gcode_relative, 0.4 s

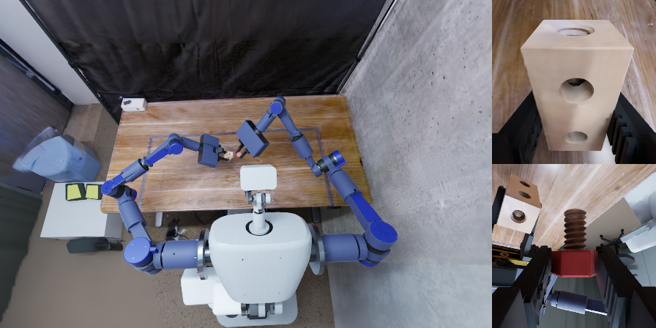R 436 61 240, -34 56 -75, -86 -52 1, 24. L 464 132 157, -4 -76 -65, -100 6 -1, 29. Camera -22 38 1186, 39 0 -92, -4 -100 -1

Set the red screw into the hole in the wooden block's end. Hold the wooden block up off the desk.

T1 G91 G1 X8.0 Y5.4 Z0.8 A6.4 B3.9 C4.0 S8.5
T2 G91 G1 X-6.8 Y-18.8 Z-0.3 A-8.4 B0.5 C-0.2 S14.9
